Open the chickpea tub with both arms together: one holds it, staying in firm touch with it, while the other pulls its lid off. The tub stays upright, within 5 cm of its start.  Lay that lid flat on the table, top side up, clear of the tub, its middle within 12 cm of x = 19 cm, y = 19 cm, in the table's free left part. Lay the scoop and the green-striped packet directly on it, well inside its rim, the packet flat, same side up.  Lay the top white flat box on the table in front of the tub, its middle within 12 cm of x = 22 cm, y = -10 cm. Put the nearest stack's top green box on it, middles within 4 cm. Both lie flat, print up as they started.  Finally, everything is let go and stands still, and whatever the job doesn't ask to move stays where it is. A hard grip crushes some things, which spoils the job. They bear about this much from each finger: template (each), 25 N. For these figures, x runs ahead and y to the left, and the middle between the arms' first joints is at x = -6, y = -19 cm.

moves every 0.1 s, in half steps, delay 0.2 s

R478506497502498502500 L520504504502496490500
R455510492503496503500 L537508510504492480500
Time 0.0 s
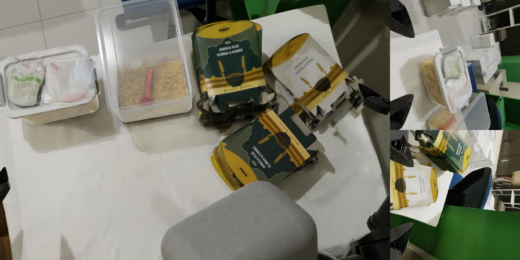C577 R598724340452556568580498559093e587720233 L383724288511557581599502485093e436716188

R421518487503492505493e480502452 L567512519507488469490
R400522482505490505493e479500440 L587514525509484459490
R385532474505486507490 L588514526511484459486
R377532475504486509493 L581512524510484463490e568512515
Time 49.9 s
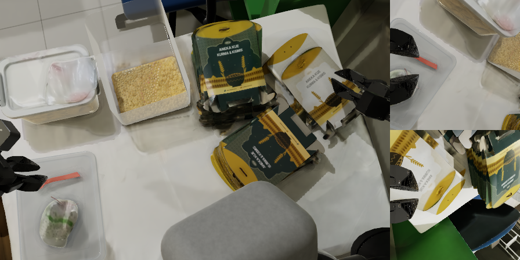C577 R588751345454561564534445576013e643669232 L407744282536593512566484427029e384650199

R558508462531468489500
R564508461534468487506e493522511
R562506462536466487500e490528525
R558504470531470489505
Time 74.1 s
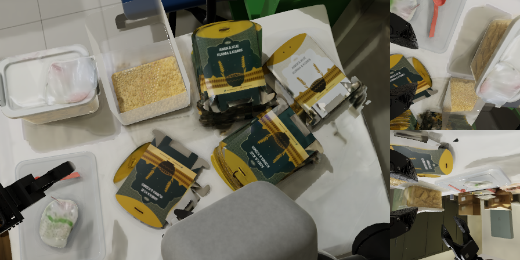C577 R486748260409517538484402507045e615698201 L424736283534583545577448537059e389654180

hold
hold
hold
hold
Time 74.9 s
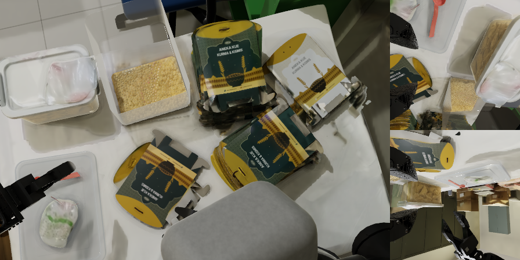C577 R486746260408515537486401506049e616698202 L424736283534583545577448537059e389654180

hold
hold
hold
hold
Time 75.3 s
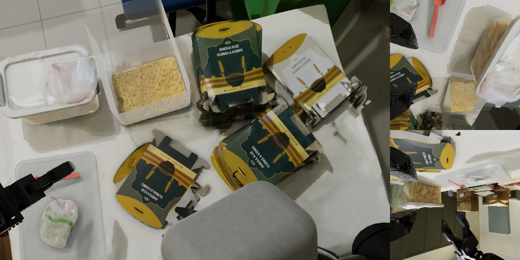C577 R487746261408515537486401506049e616698202 L424736283534583545577448537059e389654180

hold
hold
hold
hold
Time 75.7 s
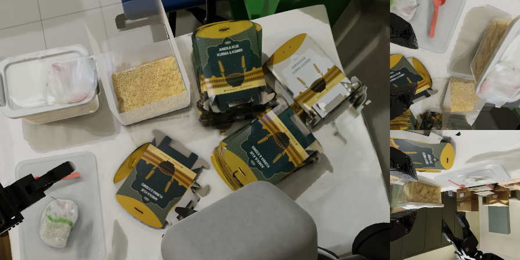C577 R487746261408515537486401506049e616698202 L424736283534583545577448537059e389654180

done
